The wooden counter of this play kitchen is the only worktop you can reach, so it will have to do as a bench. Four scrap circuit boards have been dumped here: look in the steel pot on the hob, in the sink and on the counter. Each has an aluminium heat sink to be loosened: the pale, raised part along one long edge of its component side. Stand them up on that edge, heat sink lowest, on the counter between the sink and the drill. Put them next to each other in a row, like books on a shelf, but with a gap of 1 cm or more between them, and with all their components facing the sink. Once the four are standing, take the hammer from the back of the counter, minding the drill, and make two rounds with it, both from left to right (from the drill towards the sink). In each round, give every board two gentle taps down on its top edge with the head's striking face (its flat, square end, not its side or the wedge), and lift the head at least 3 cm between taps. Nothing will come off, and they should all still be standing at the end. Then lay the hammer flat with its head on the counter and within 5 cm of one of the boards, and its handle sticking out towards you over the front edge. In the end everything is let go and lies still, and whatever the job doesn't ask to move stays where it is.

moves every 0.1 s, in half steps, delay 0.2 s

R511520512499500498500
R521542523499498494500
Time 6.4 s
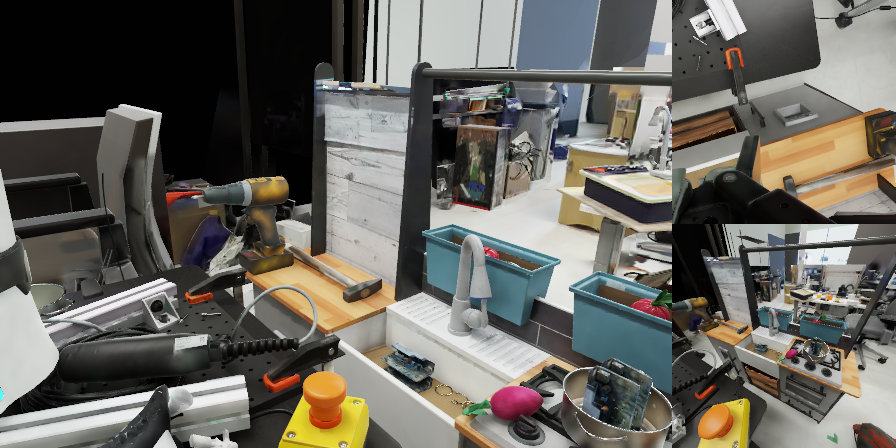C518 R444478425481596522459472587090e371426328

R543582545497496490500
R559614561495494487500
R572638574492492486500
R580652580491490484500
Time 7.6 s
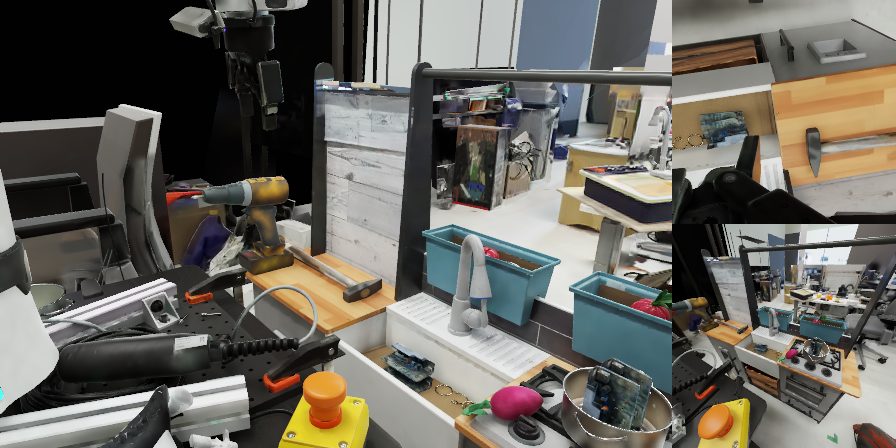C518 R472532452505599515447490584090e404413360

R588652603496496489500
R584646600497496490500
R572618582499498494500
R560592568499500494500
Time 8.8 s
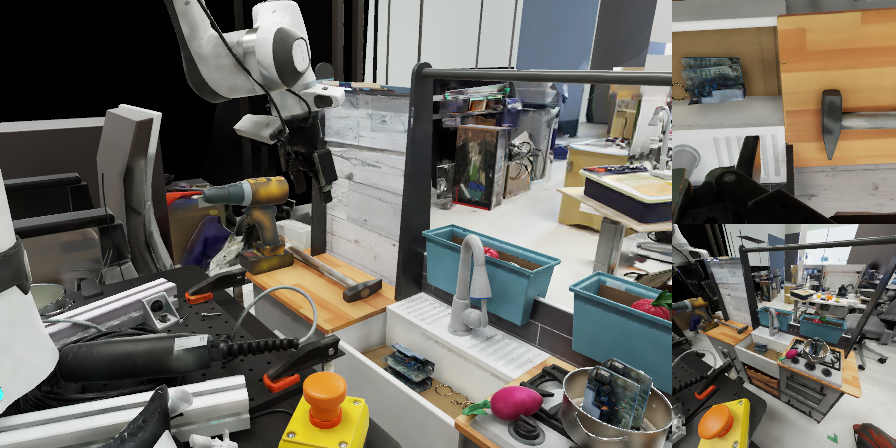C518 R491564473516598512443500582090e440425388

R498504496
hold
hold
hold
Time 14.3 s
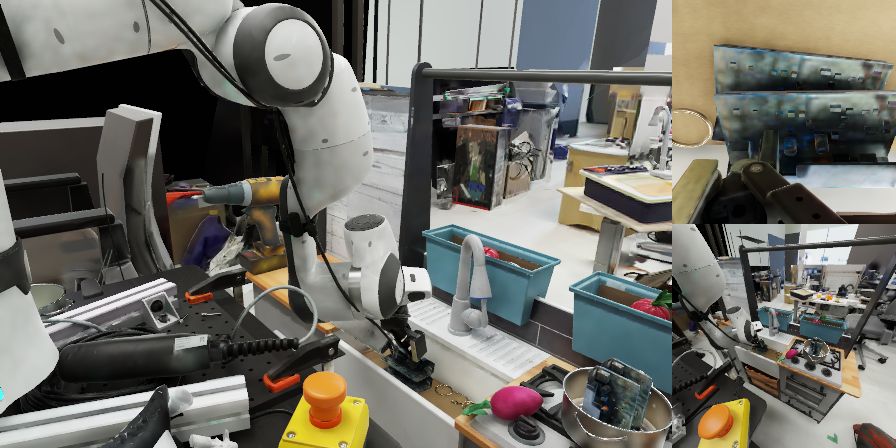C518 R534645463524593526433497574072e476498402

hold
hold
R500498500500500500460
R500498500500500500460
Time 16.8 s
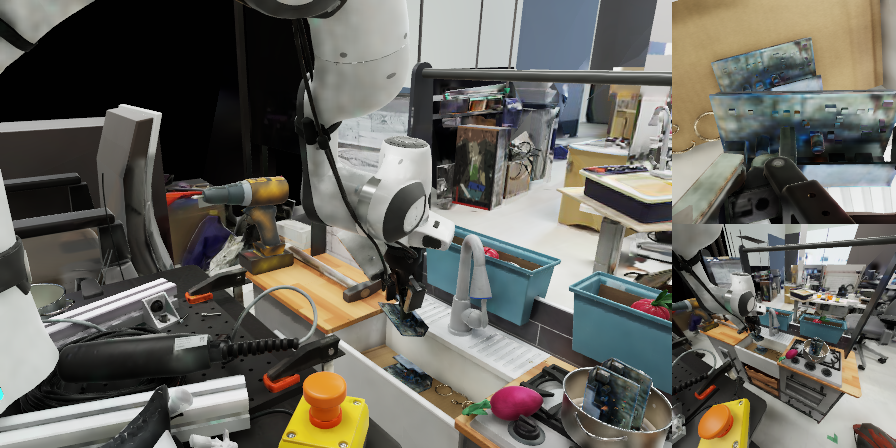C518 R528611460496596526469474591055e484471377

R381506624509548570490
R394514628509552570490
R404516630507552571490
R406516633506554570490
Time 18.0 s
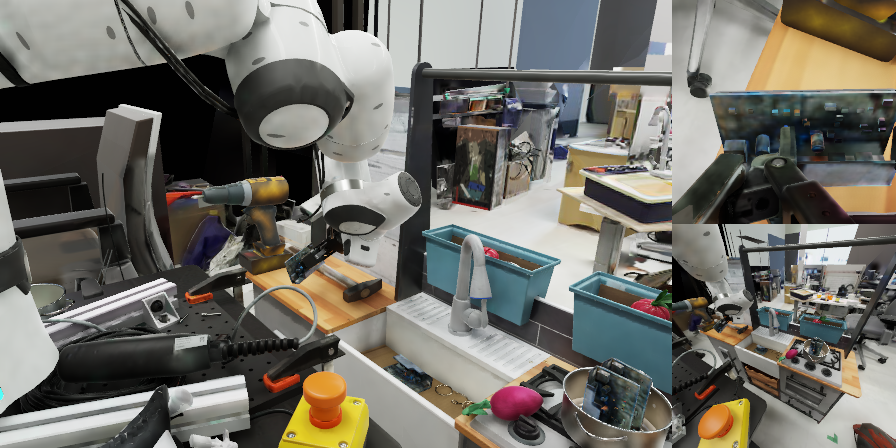C518 R482607512444556561565485574055e484500386

R451578586502528533490e444590576
R472586561501518518490
R488572536501510506490
R498554522502506504490
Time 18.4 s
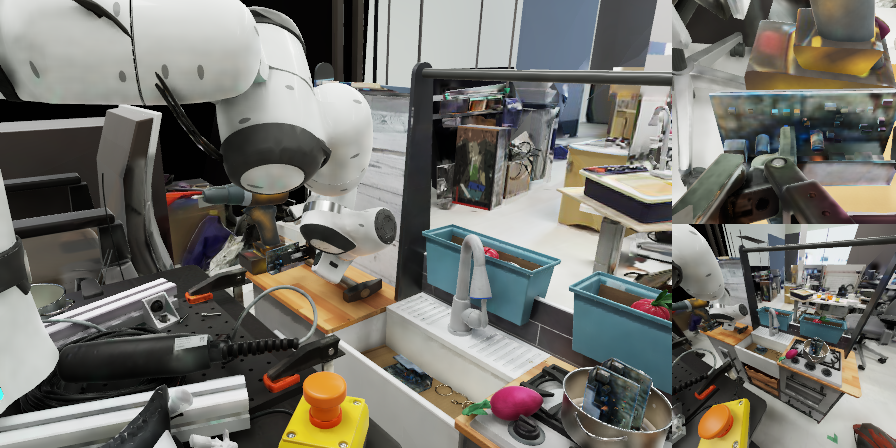C518 R473615525443544570577499563055e479511392

R500536512e471516539
R496528509e475506538
R493520508
R490510510
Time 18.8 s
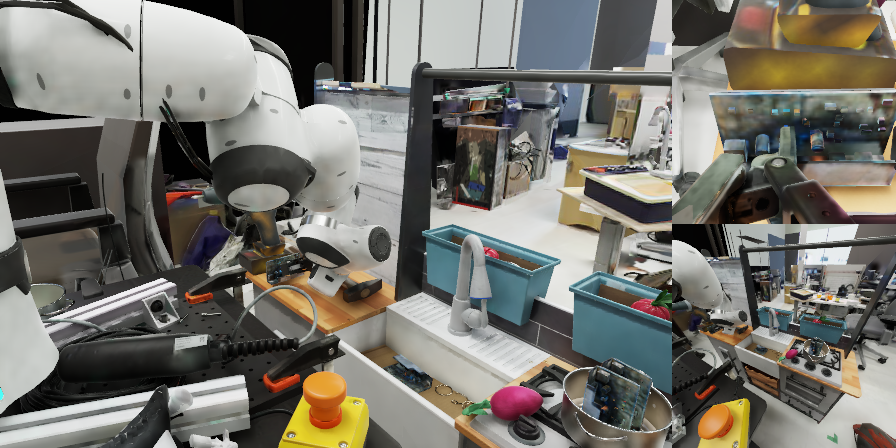C518 R474622526445543572580500561055e475517397

R489506508
R487506505
R488508502
R487508500
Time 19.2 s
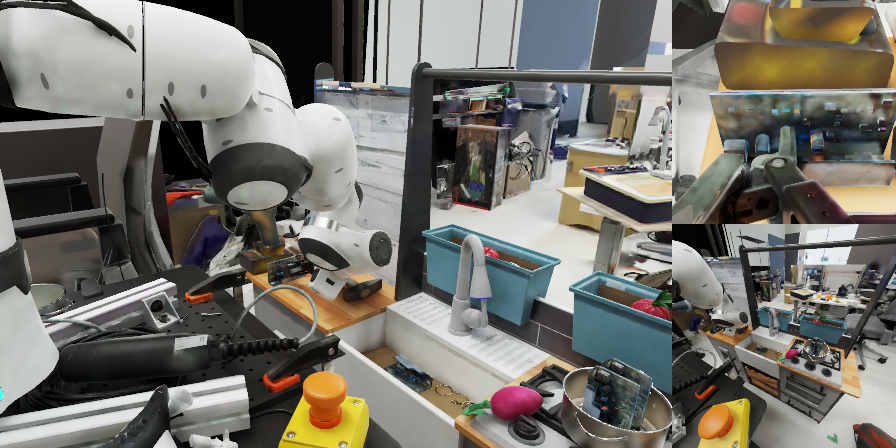C518 R474622528445543572580500560055e474517399

R487508500
R491508500
R493508499
R496508497
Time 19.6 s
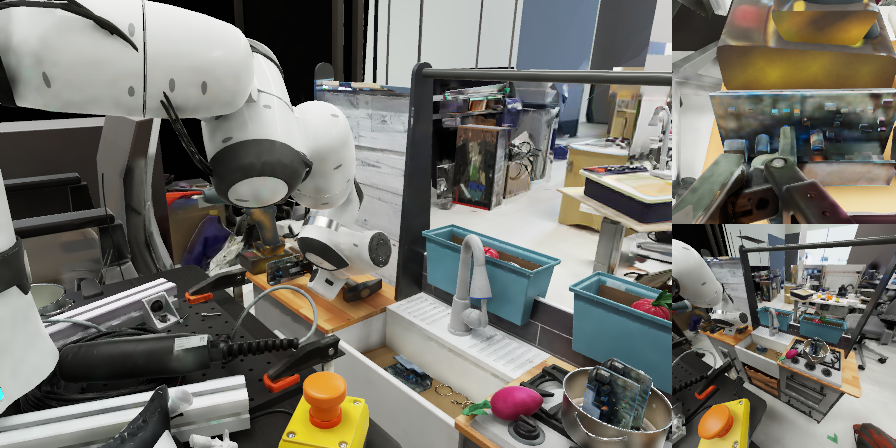C518 R473622528445542572579500561055e473517400

R498508496
R500508496
R500508496
R500506496
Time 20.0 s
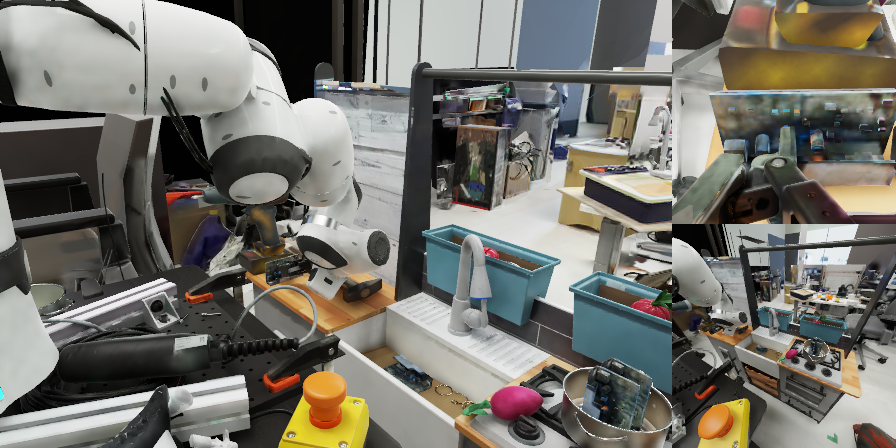C518 R472622528444542572579500561055e473516400

R500506496
R500506496
R500506496
R500506496
R501502497500500500517
R502498499500500500517
R512484484500500500517
R524466473500500500512e524452485
R542444452500490488500e535418481
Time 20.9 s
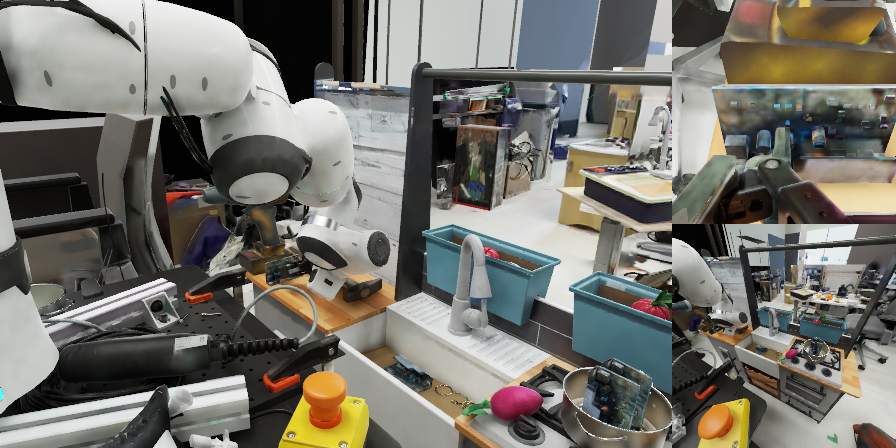C518 R473624527445544571578499562070e473515400

R556430431498478476500
R563426411497464461500
R563428398494454451500
R555438388492448443500
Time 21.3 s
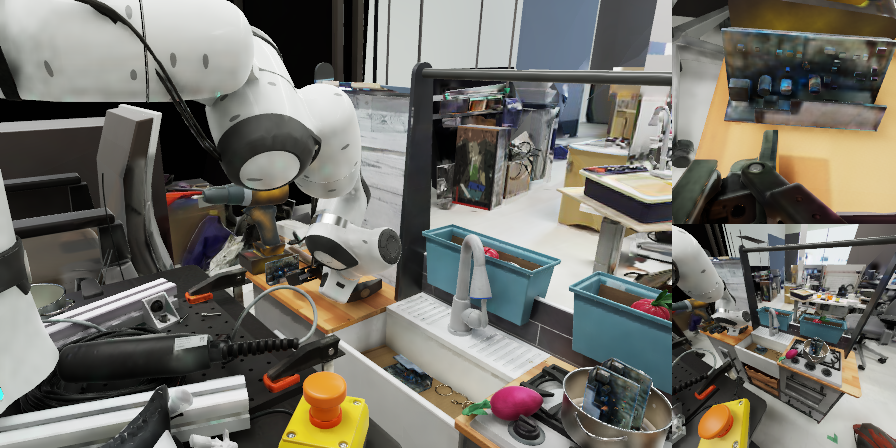C518 R482622519446551567573489567072e476508399

R548446383491446441500
R543452383490444440500
R546456384491446437500
R547458386491446437500
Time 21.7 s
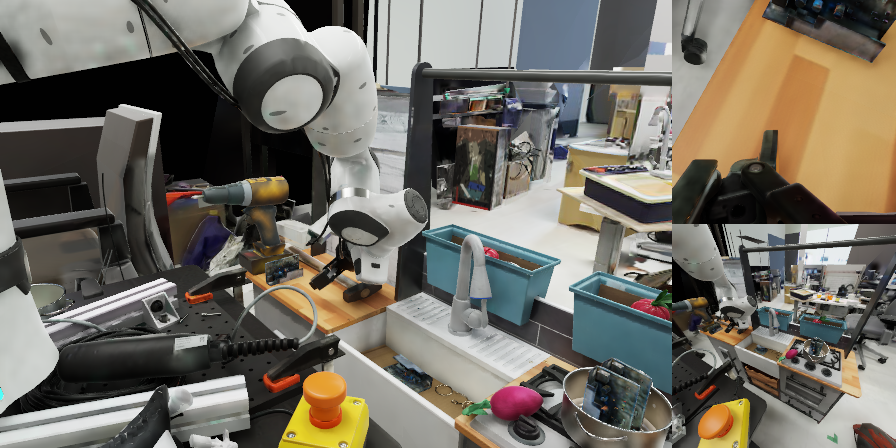C518 R494618503450570551547472584072e479492396

R545458387491446437500e481370490
R543458387490446435500e474374494
R543458387491446434500
R541460391491444434500
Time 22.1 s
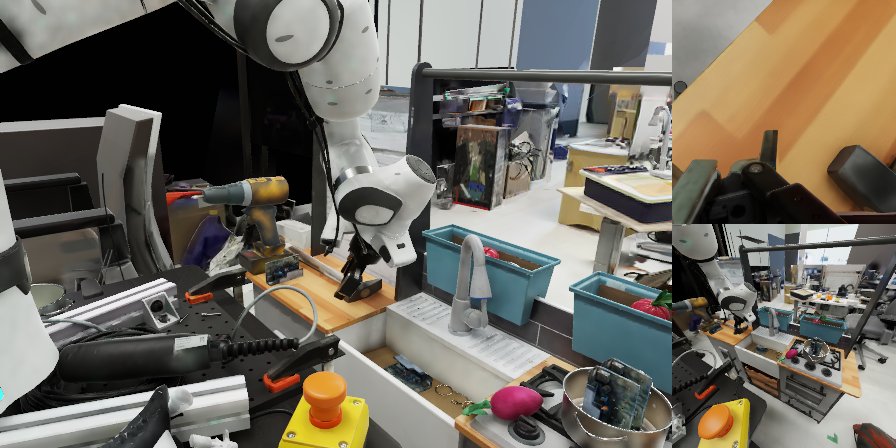C518 R506616486465586536512466593072e478478395

R537462393491444434500
R539478399491444434500
R536494407492444436500
R532536425493446438500
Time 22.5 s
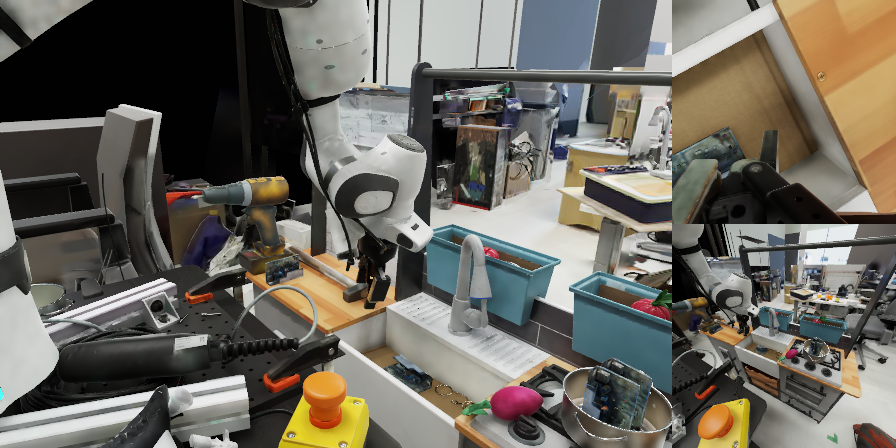C518 R518614469490596525475473593072e475468395

R530572443494446439500
R521604472496454450500
R512630498499460460500
R504620520503470471500
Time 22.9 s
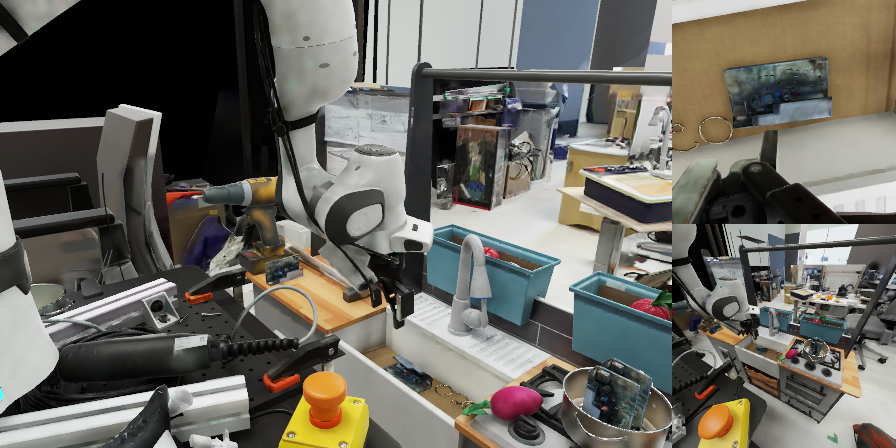C518 R527622454516597520445492583072e472470400

R506602531504478477500
R503564535507486487500
R499534535506492494500
R496514534506496499500
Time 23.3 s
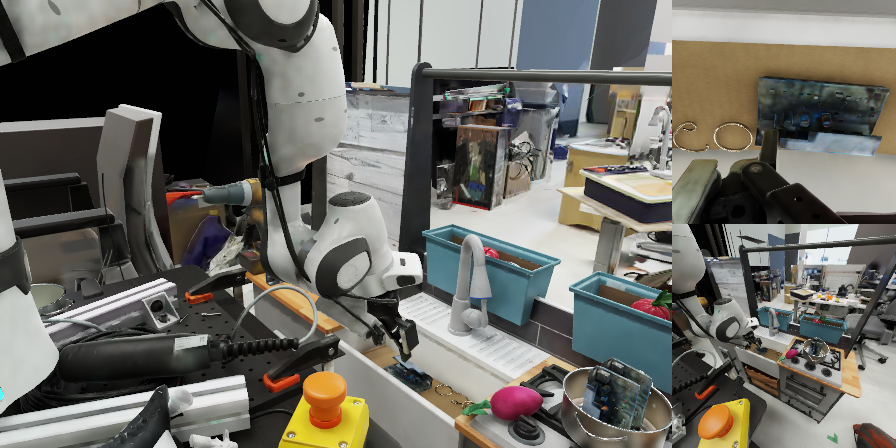C518 R529637452526594520435502576072e471483407

R491504530507498501500
R488502527505498502500
R482506526506498503500
R482506521506498503500
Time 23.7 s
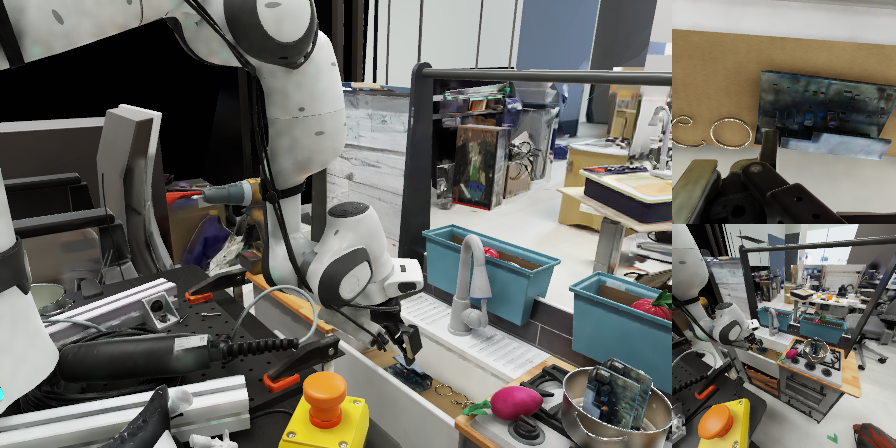C518 R531638454528594521433503575072e471487408

R486506517506500503500
R493504508
hold
hold
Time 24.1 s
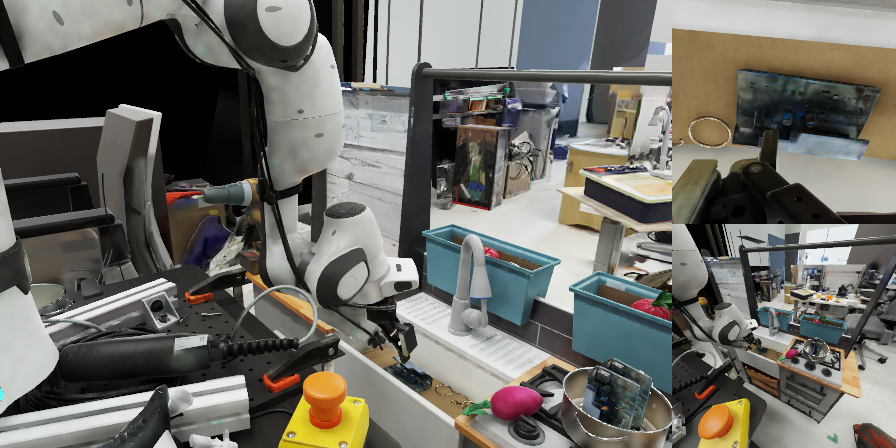C518 R528639457527594523432501573072e471487408

hold
hold
hold
R496500502
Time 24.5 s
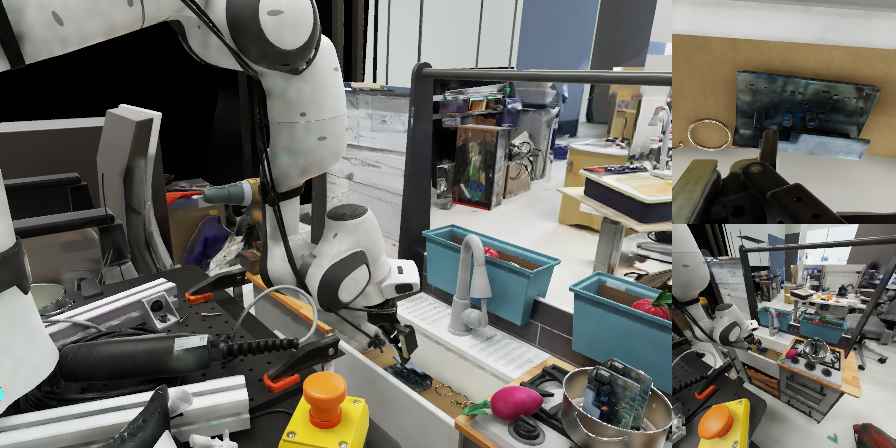C518 R529639456526593524433500574072e472488407

hold
hold
hold
hold
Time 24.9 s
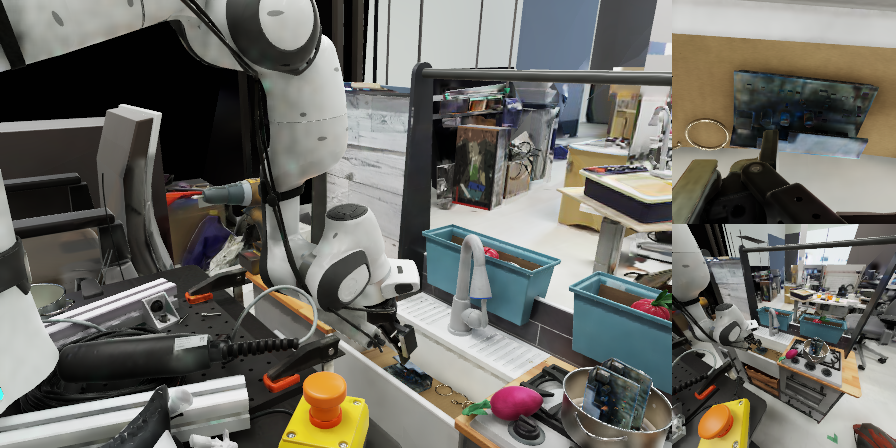C518 R529639457526593525433499574072e472488407

R508514507498510501500
R517528514498520501500
R525546521499526503500
R530562527498526501500
R530564525498520501500
R528564519497512499500
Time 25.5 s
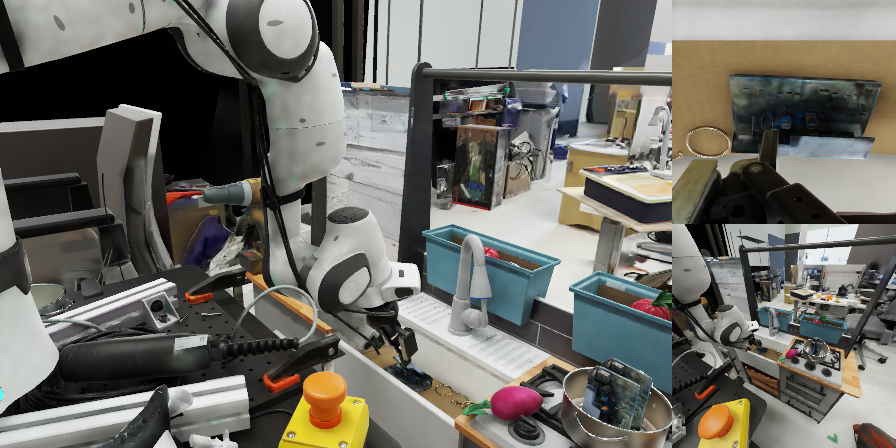C518 R531643459527593523441497580072e471492408

R522546511497506499500
R519530506
R514514501
R512506500
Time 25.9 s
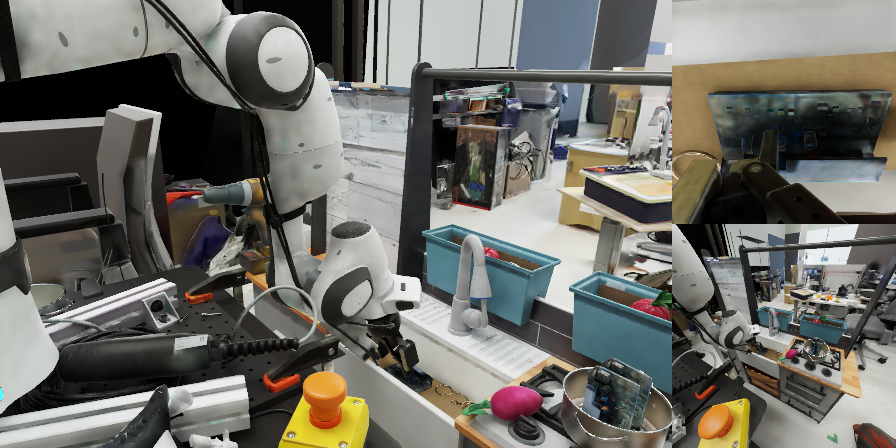C518 R533650461528593522444497583072e469500410

R509504500
R505504497
R504502498
hold
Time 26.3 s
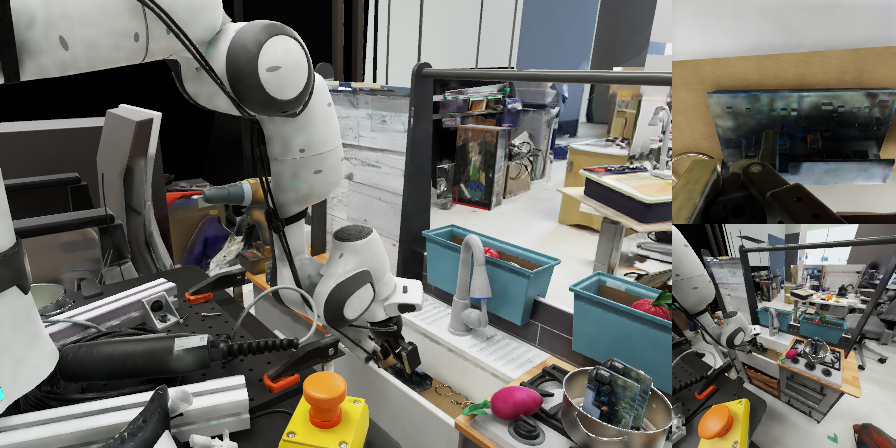C518 R534650461528593522445497583072e469502410

hold
hold
hold
hold
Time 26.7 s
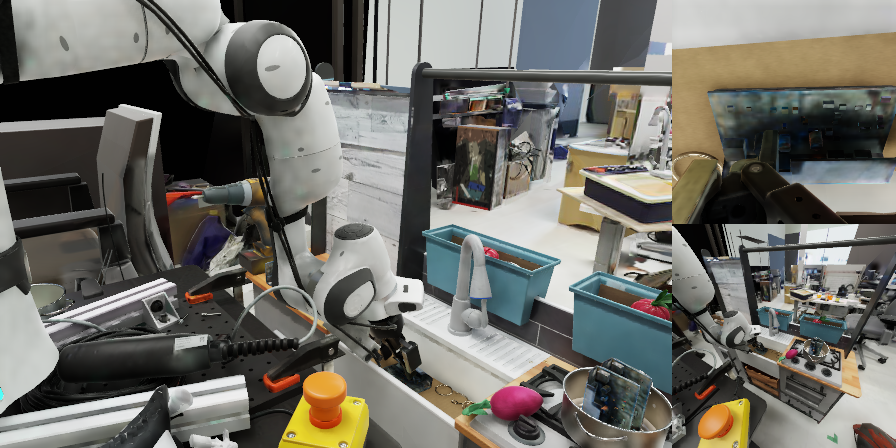C518 R534651462528594521445498584072e468502411

hold
hold
hold
hold
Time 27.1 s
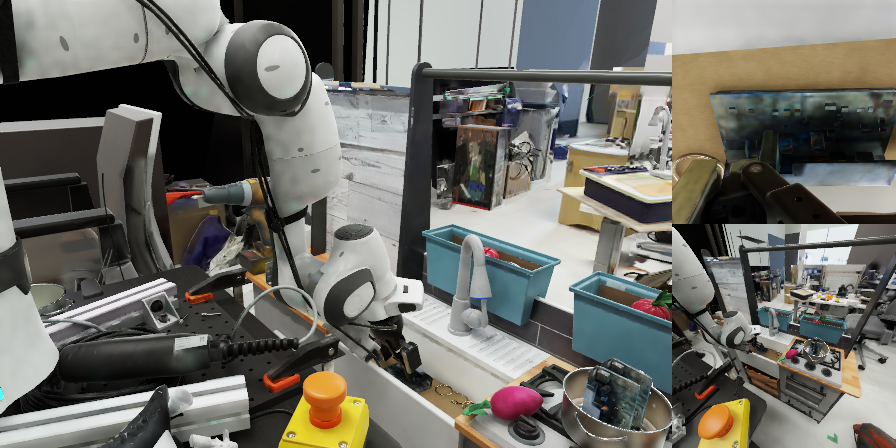C518 R534651461529594520445499583072e468502411

R500500500500500500460
R500500500500500500460
R500500500500500500460
R500500500500500500460
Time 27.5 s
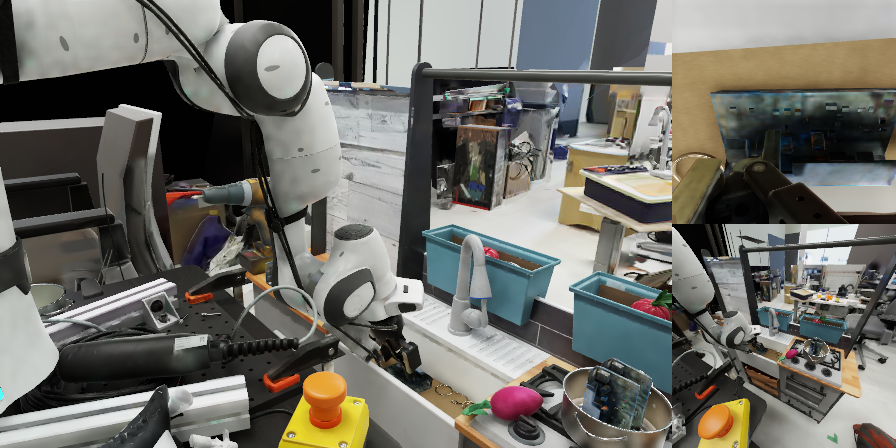C518 R534651461529594520445499583060e468502411

R500500500500500500460
R500500500500500500460
R500500500500500500460
hold
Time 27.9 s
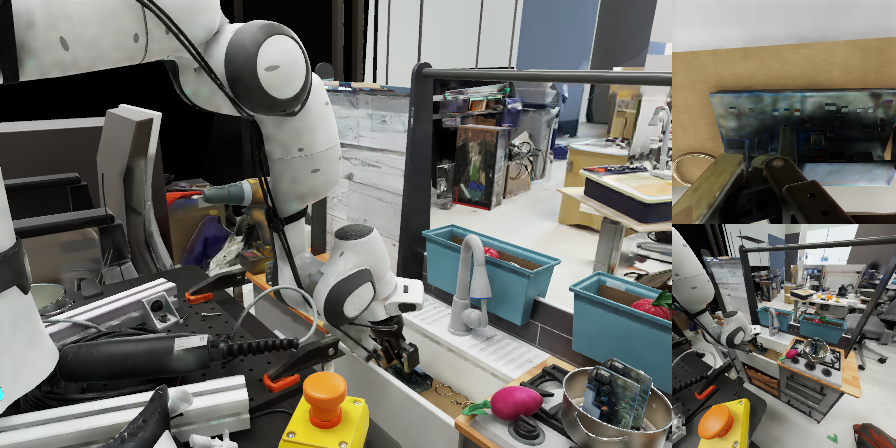C518 R534651461529594520445499583056e468501411

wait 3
R494476494
R490452485
R478412469501502502490
R468374454502504504490
R462334450504518523490
R455306451505530543490
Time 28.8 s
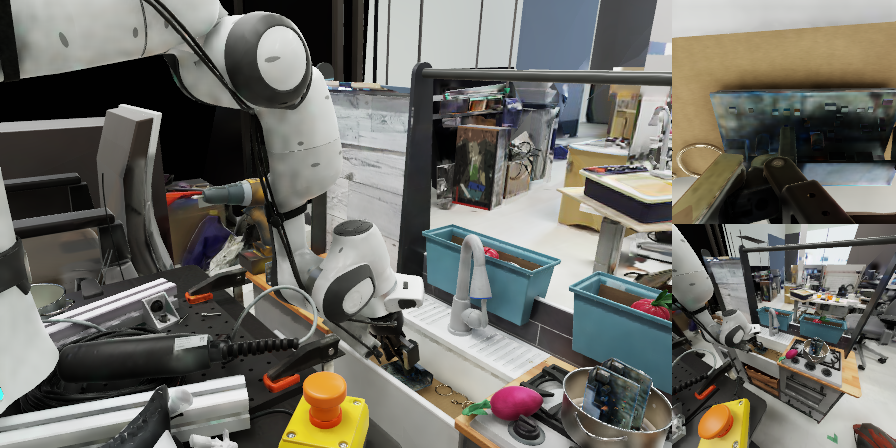C518 R534645460529593521445499584056e470494409

R442306473508542561490
R432312492511548569490
R414356526511550571490
R398404556510552572490
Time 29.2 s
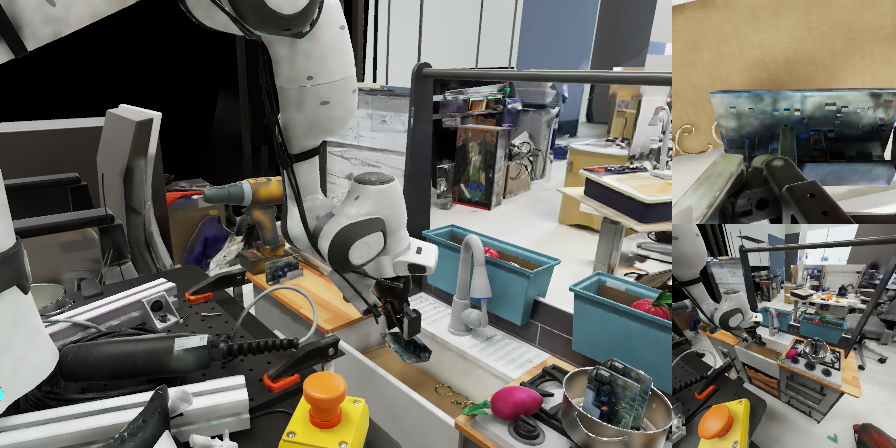C518 R531622458510597521463484592056e473474400

R387450582510554572490
R391480601509554570490
R401494611509556570490
R413502616509556570490
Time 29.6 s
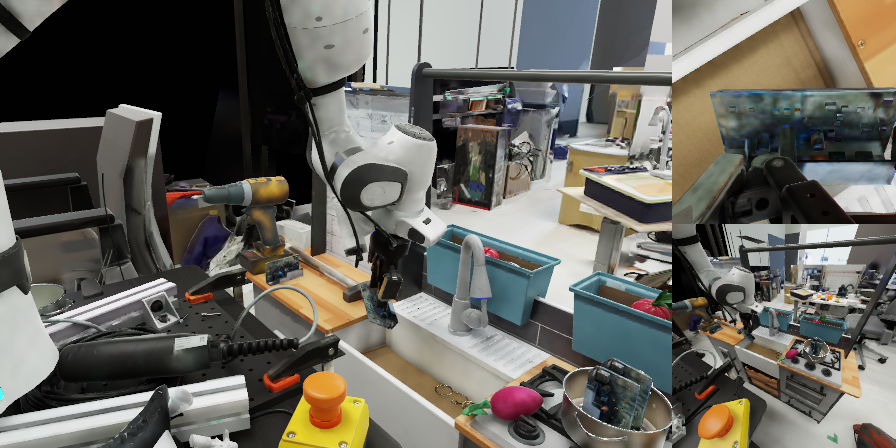C518 R516609468480594528496471596056e476465392

R421504618510558572490
R426504620510558572490
R429504621510558572490
R429502621508558573490
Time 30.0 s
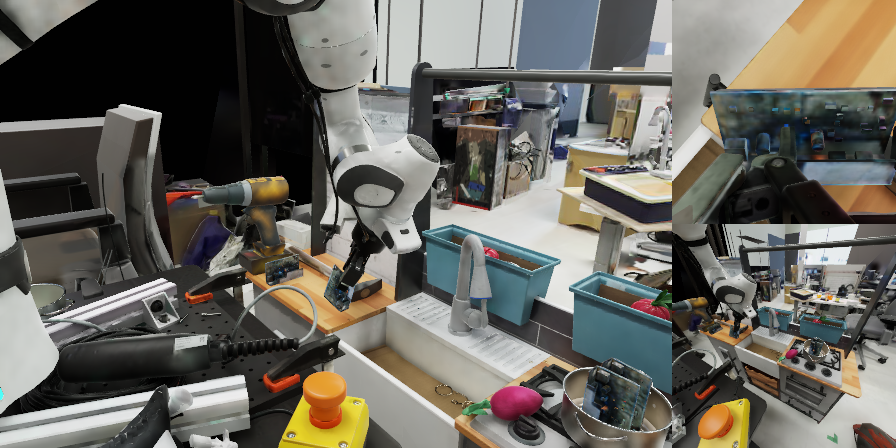C518 R501609486458581541532471590056e478473393

R427500622509558575490
R427500622509556575490
R430518618508552569490e496610518
R434536613505546563490e486620528
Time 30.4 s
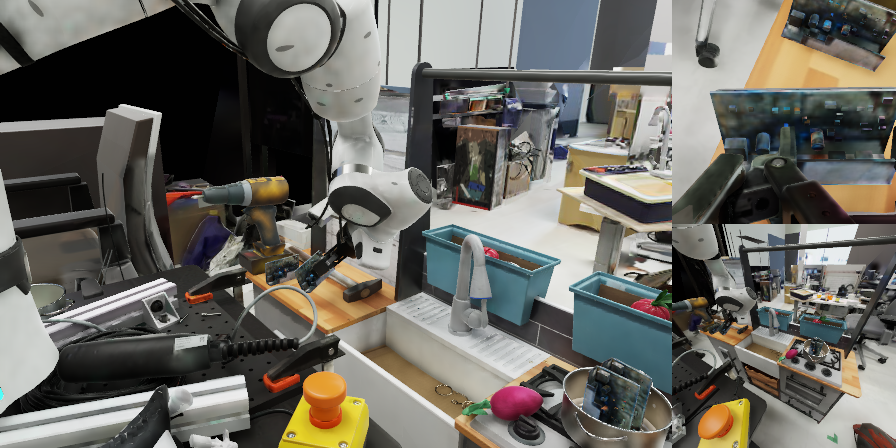C518 R488609504446561559563483575056e480486394

R455558584502532545490
R471574559499518528490
R490564535497510515490
R501548522499506510490
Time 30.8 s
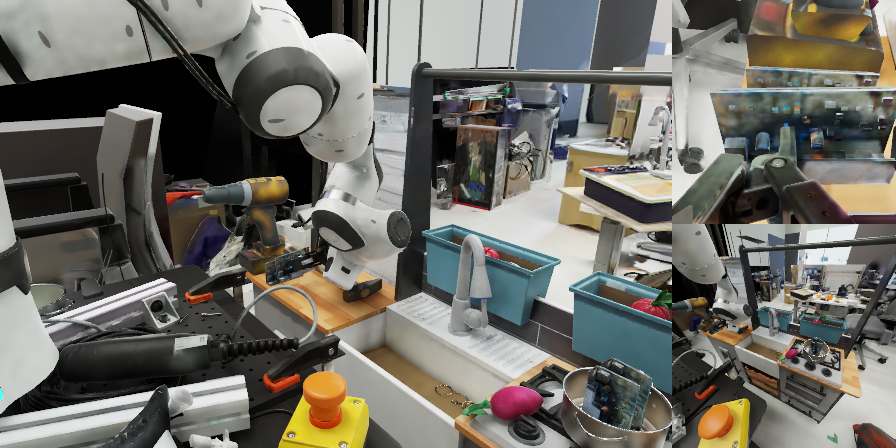C518 R479615517445545570578497563056e478500397

R504528516498504508490
R504518511497502506490e481516524
R500508509496500505490e485506522
R497506506
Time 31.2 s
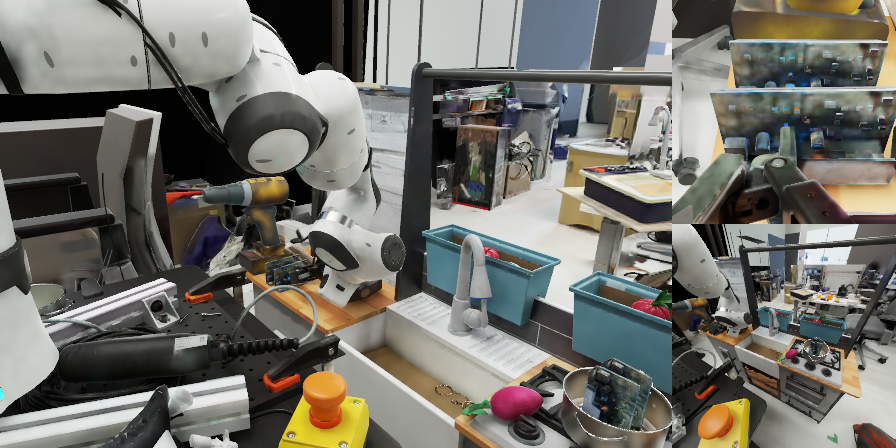C518 R480622518446543572580499560055e476508399

R496504505
R494504501
R495506498
R494506497
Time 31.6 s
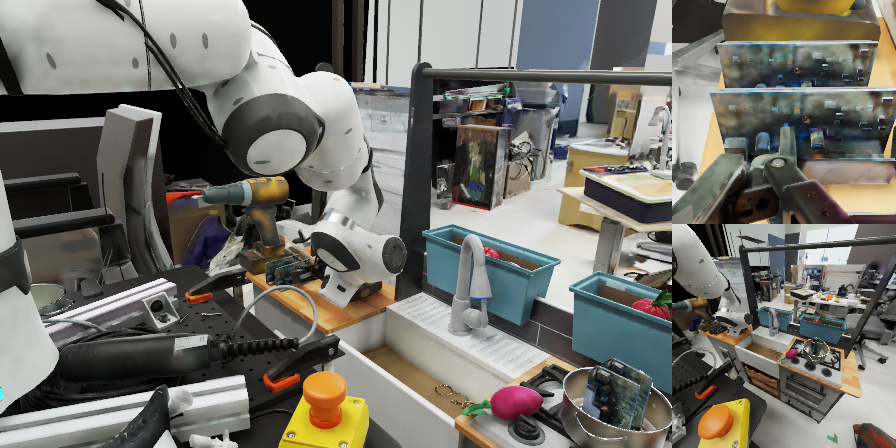C518 R480622520446543572580499560055e475509400

R495506496
R495504496
R495504496
R497504495
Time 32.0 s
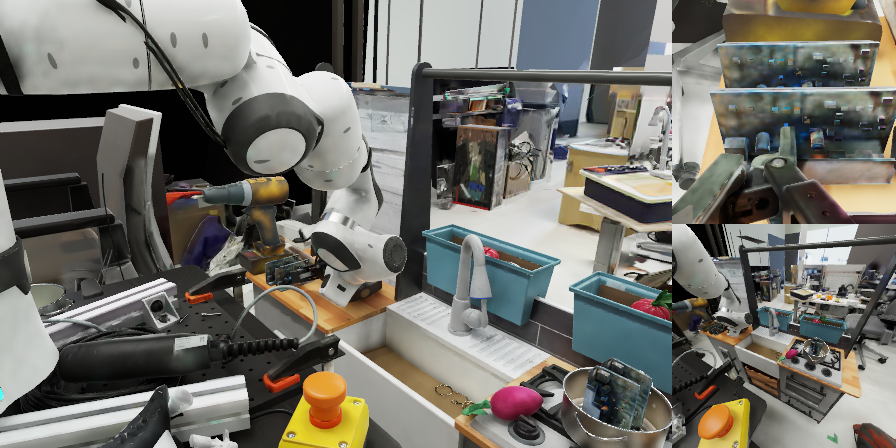C518 R480622520445543572580500561055e474509401

R497502495
R498502496
R500502496
R500502496
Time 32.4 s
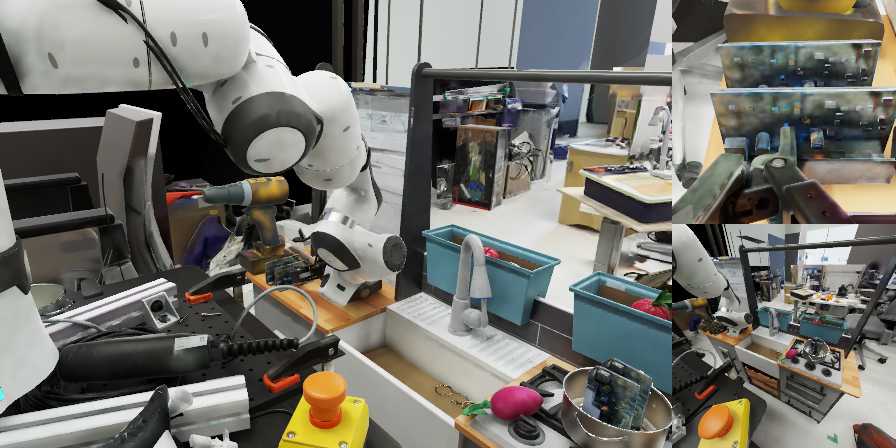C518 R479622520445543571579501561055e474509401

R500502496
R500502496
R500502496
R500502496
R501500497500500500517
R502498499500500500517
R512484484500500500517
R524466473500500500512
R537436446495502496500
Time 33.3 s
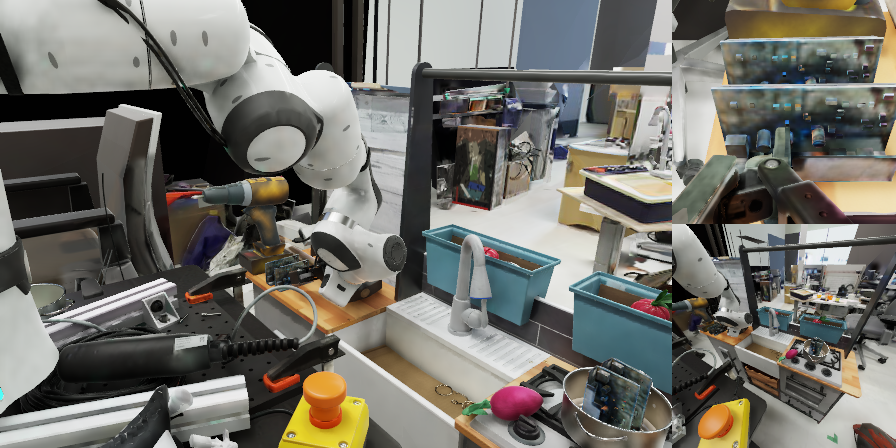C518 R480623518445544571579501561070e475507401

R546410421491502491500
R546390388480502484500e533314448
R541376366472502479500e515282448
R533370352467502477500
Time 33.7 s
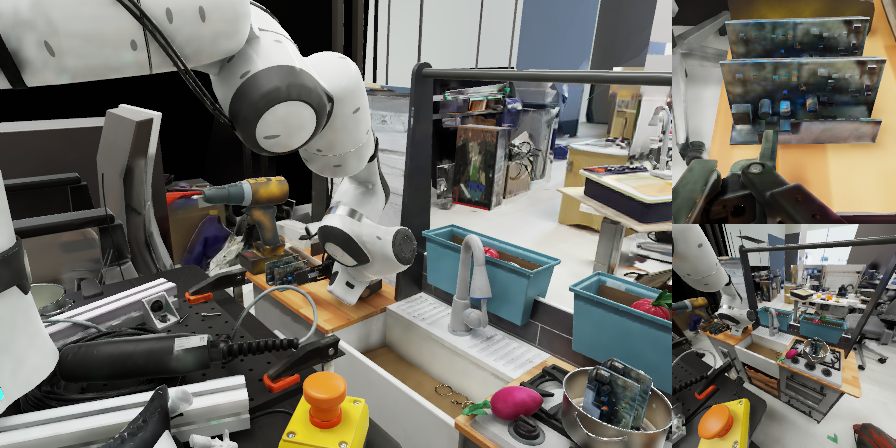C518 R487618509448550569580501560072e478496397

R525368345463502474500
R519370342463502474500
R517376343462502475500
R521384343462502475500
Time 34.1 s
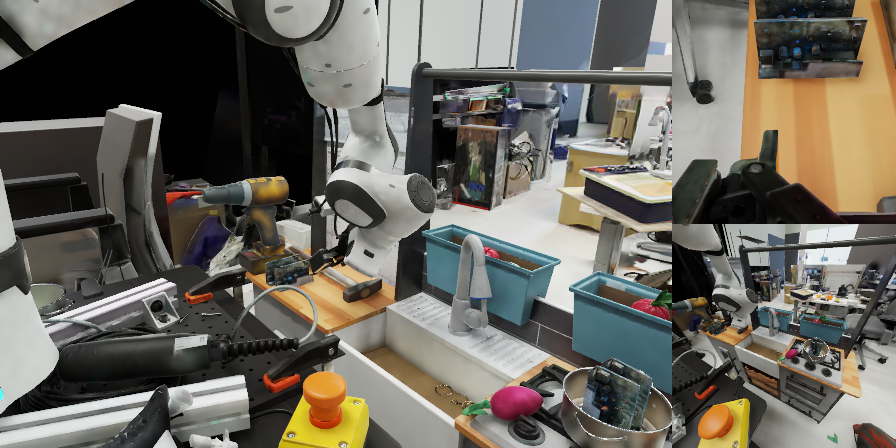C518 R497603488457568559581500559072e477469390

R529394345462502475500
R540408348463502474500
R546418354463500474500
R557434362466500475500
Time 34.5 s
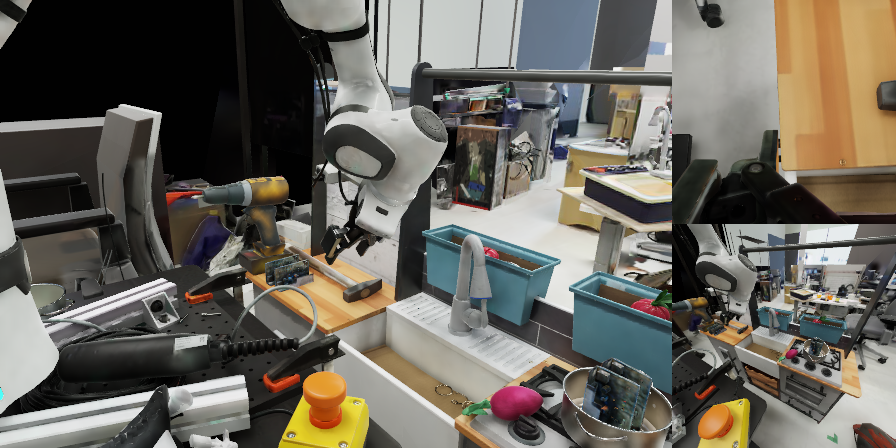C518 R506588463468583546582500557072e468446385

R564446367466500475500
R574460373469500476500
R582472378470498478500
R589480383470498478500
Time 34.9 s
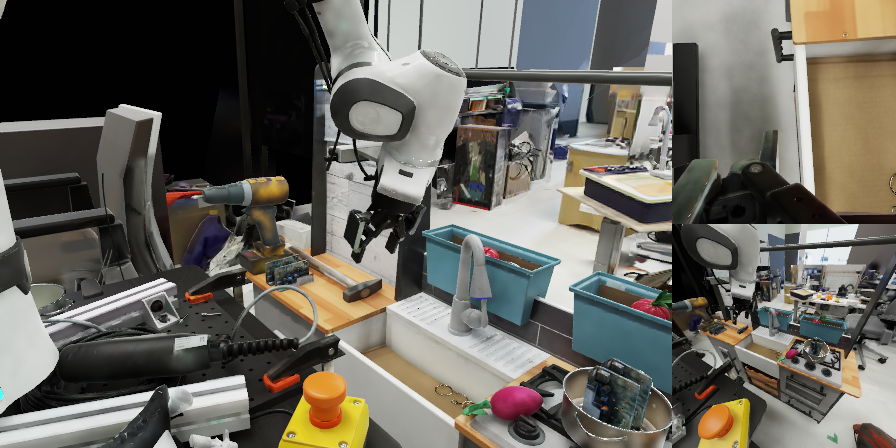C518 R520579439481594529583500555072e460435381

R594486388471498480500
R598488392472498479500
R605488395472498479500
R616494403472498479500
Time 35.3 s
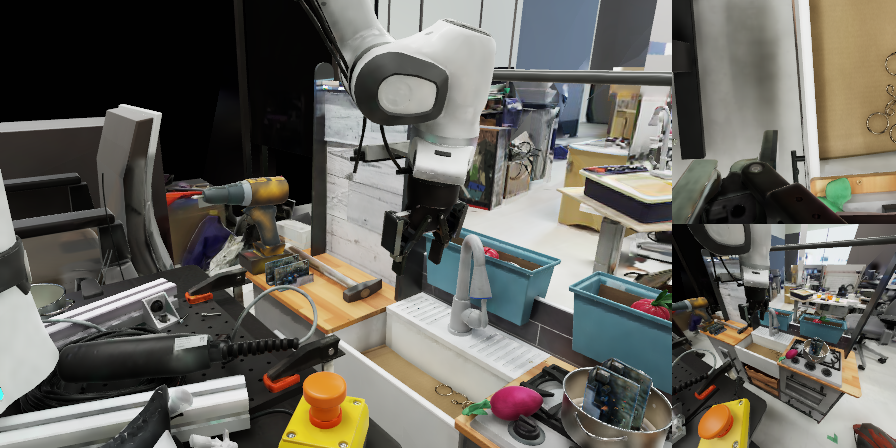C518 R535576416492599513584499554072e457432379

R626500409473496480500
R639516420474496482500
R651530429475496484500e567578534
R663546443478496485500
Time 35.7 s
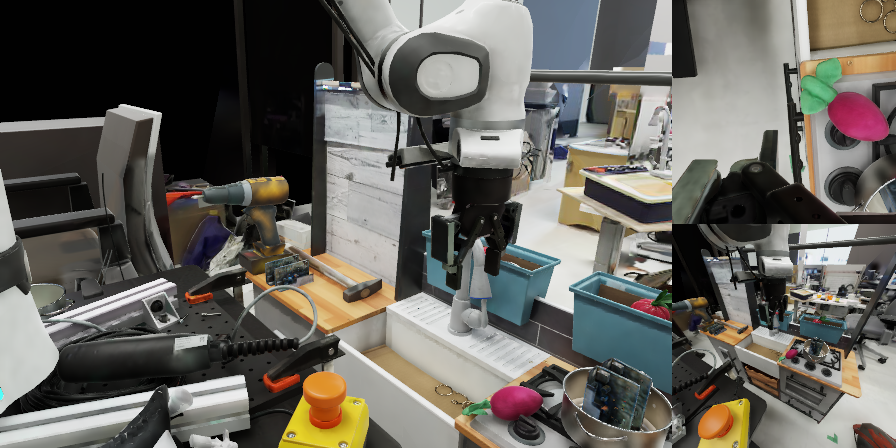C518 R552572396504600499585497553072e460435379

R671558455479494486500
R668566470481494490500
R661570478483492493500
R631566490487494498500
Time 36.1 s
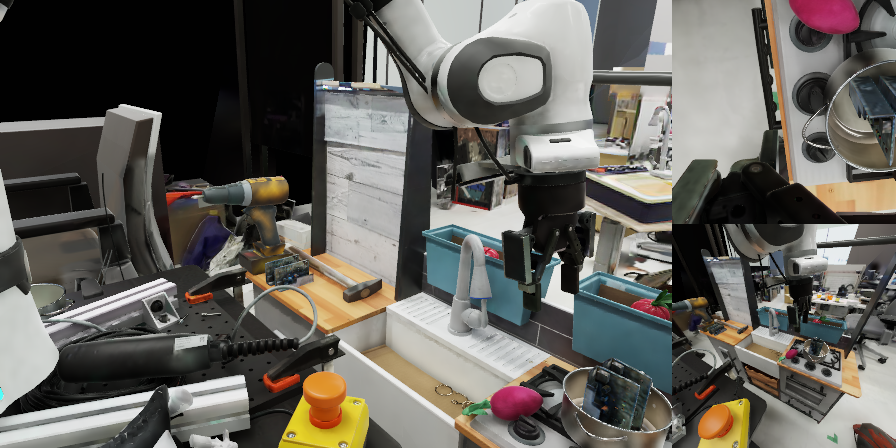C518 R574574383513599489585495552072e468444381

R606560497491494500500
R568548508496494502500
R541536516499494503500
R521528523500494504500
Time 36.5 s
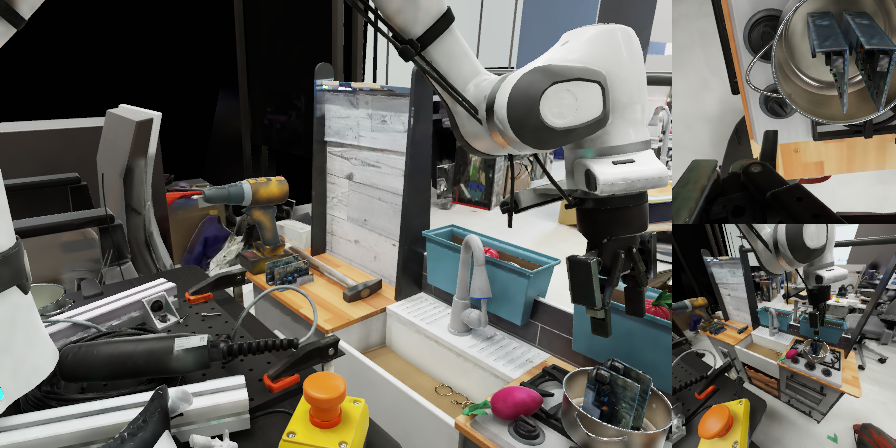C518 R590579378516597483585495553072e476456382

R511524524500496504500
R506524524500496504500
R505524522500496504500
R504524520
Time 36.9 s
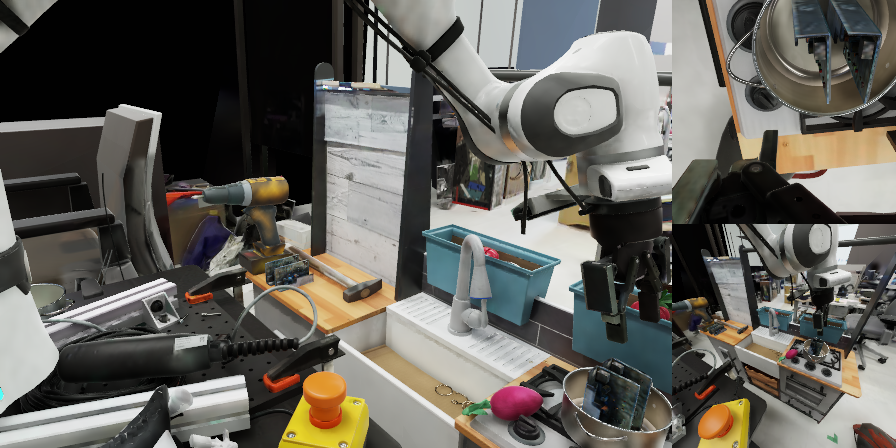C518 R592580378516597483584495553072e478460382

R504518516
R504508507
hold
R502496499
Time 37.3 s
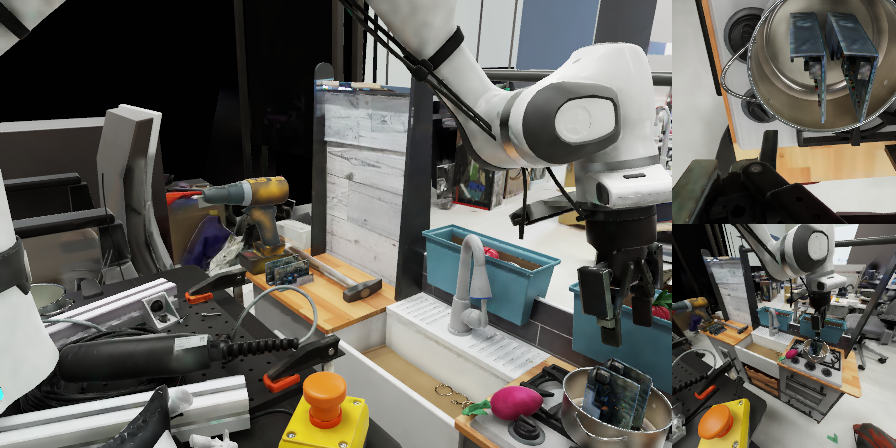C518 R592583381515597483584497555072e479462383

R500494500
R496496502
R495498503
R494498501
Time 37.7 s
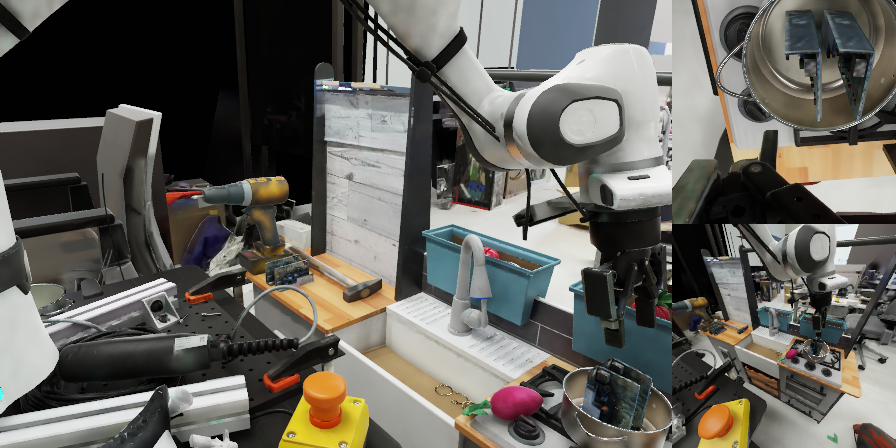C518 R593583381515597483584496555072e479463382

R496498500
R496498500
R496498500
R496498500
R493516495500496500460
R492532489500494500460
